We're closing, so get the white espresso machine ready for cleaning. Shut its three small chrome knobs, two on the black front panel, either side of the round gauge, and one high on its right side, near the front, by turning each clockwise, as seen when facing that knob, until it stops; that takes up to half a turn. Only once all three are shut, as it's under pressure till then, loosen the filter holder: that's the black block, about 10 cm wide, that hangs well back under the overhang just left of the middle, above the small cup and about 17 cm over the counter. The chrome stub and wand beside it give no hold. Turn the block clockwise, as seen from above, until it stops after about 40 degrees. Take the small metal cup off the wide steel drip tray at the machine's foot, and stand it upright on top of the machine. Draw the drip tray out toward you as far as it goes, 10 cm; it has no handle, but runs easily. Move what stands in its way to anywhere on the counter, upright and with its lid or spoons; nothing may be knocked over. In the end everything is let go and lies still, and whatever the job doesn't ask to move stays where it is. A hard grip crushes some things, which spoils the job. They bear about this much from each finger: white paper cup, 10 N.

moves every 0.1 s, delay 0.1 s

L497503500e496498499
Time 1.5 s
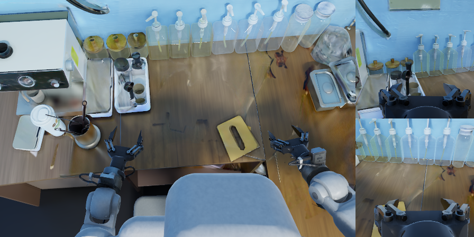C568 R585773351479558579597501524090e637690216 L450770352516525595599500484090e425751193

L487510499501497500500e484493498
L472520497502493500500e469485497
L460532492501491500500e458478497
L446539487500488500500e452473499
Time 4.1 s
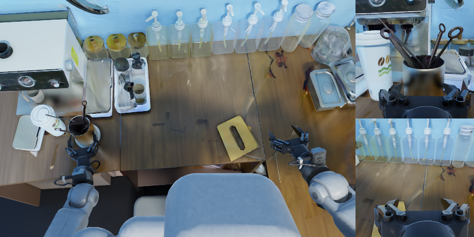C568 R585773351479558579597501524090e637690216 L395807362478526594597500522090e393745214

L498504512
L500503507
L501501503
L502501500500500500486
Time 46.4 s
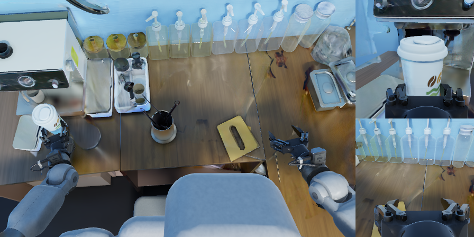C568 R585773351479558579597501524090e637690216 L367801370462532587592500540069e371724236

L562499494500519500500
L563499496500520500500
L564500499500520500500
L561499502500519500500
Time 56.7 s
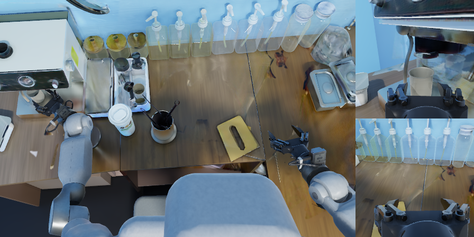C568 R585773351479558579597501524090e637690216 L343803401424527558561500579066e411759271

L489505506499500500492
L496502501500500500492
L500501500500500500494
hold
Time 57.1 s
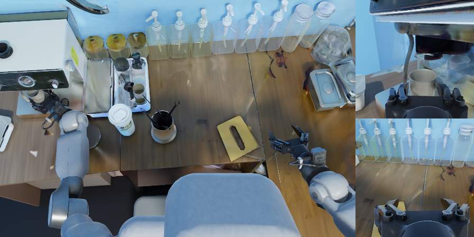C568 R585773351479558579597501524090e637690216 L339804404423527558561500580059e410757275

hold
hold
hold
L501501500500500500486
L501501500500500500486
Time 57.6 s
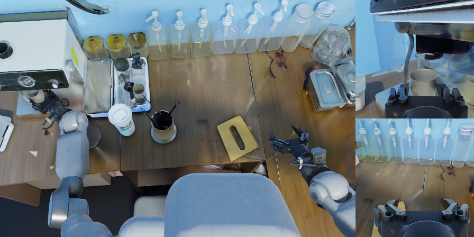C568 R585773351479558579597501524090e637690216 L339804404423528558561500580056e410757275

L501500500500500500491
L501500500500500500493
L500500500500500500493
L500501500500500500493
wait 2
L501495500
L501489500
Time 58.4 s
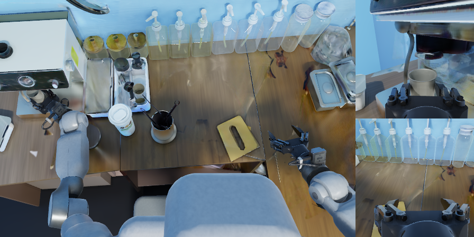C568 R585773351479558579597501524090e637690216 L339804404423528558561500580052e410757275

L500490500
L496494499
L496498498
L496499498
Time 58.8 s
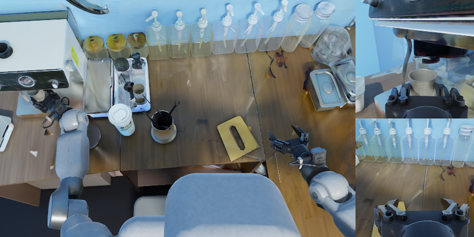C568 R585773351479558579597501524090e637690216 L341802404424528558561500579052e410757275

L496499498
L496499498
L498499499
hold
hold
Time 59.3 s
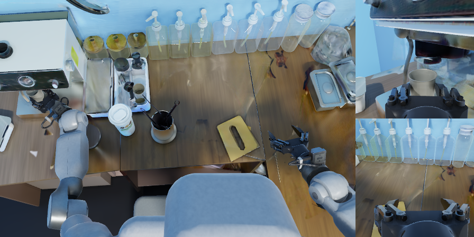C568 R585773351479558579597501524090e637690216 L340802404424528558561500579052e409757271

L502499488500502500490
L506498476500504500490
L512496463500507500490
L518494457500509500490
L520490455500510501490
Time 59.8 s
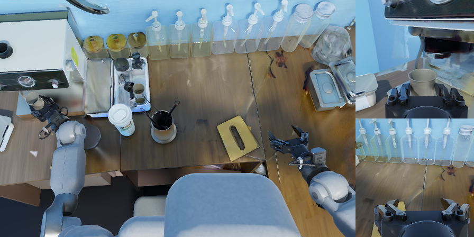C568 R585773351479558579597501524090e637690216 L343801390428528564567501575052e404758255

L522487457501511501490
L523474464501512500490
L523461469500513500490
L521442486501513500490
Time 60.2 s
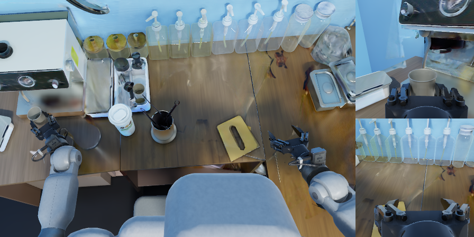C568 R585773351479558579597501524090e637690216 L351793373439529574578501563052e395752232

L520434498501513500490
L519428506502513501490
L518430506501512501490
L518431505501512500490
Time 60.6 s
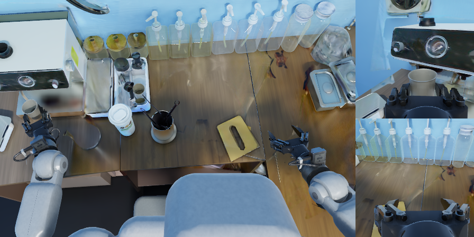C568 R585773351479558579597501524090e637690216 L357770373452529583586501550052e386741223

L517430505501512500490
L515431509501513501490
L515431512502513501490
L510446526501511501490e473464520
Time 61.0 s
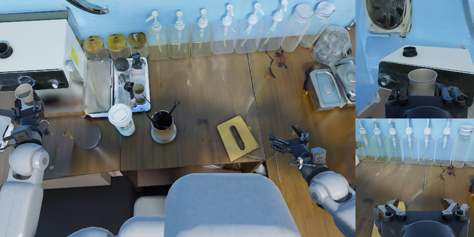C568 R585773351479558579597501524090e637690216 L363743376467529590594500534052e378730222

L507461540501509501490e467456533
L499483548500507501490
L495501550499505500490
L491511549
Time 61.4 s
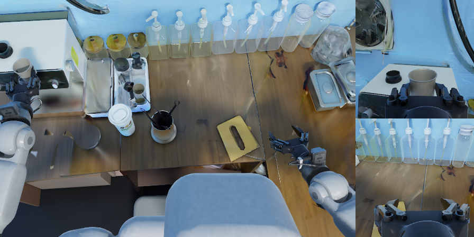C568 R585773351479558579597501524090e637690216 L367730393479527594598500521052e368716235

L490511548499502501490
L494512535
L496510524
L499512511
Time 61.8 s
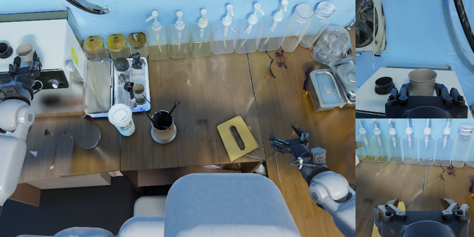C568 R585773351479558579597501524090e637690216 L364733409481528594598501519052e367715250

L500514504
L501510501500501499526
L502506501500501499526
L501503501500500500520
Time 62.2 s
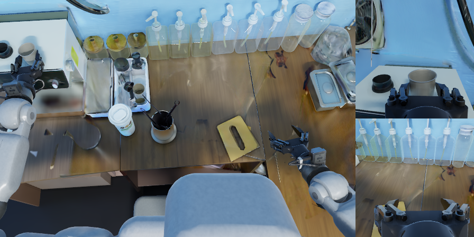C568 R585773351479558579597501524090e637690216 L364737411482528594598501519065e368718252

L501503501500500500505
L502502500
L501502500
hold
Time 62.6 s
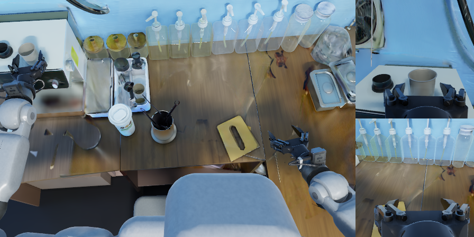C568 R585773351479558579597501524090e637690216 L364737411482528594598501519077e367716251

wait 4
L502498491
L504494481
L505489473
L507488471
L508493469
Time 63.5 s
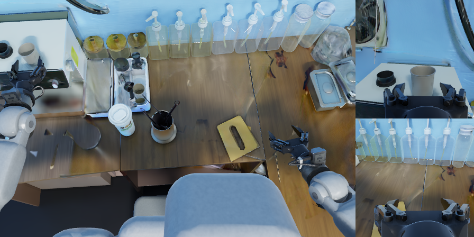C568 R585773351479558579597501524090e637690216 L365735401482528594598500519077e365711243

L507497468501501502500
L499512466505502504512
L491526465508502504512
L482541463509501505509
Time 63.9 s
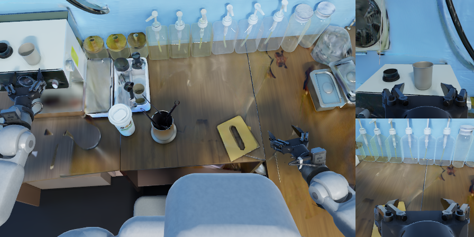C568 R585773351479558579597501524090e637690216 L365739388483520596599504517086e367711229

L478543464512501507500
L472551463511501507500
L471553465510502508500
L467550475507505510500
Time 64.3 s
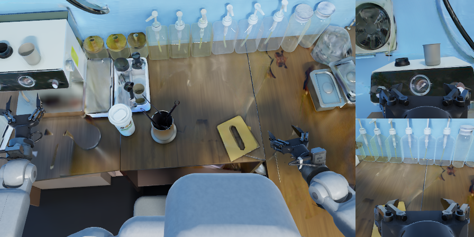C568 R585773351479558579597501524090e637690216 L357753376485501599598510515088e373721219

L466550484503507511500
L465543503497510513500
L468542517491512514500
L470533530489513515500e497514553
